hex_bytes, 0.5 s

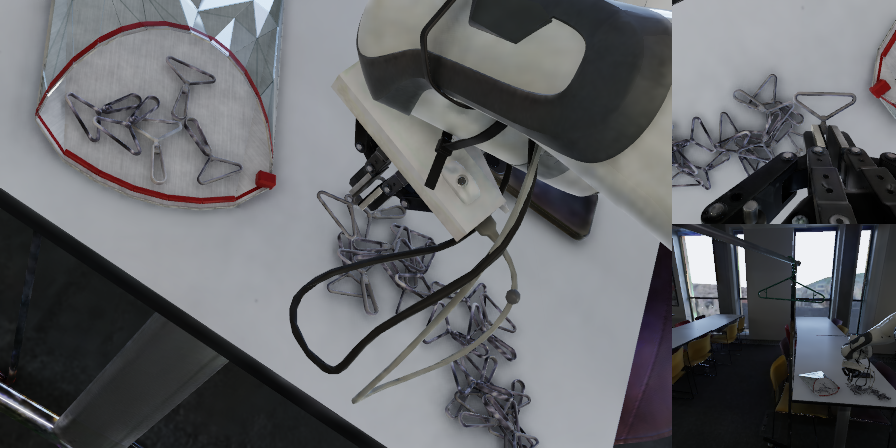R 359 611 437, 1 100 1, -71 0 71, 9. Camera 696, 41 76 50, 88 -47 0

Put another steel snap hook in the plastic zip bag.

9B49E586A7A97E2C35FF0
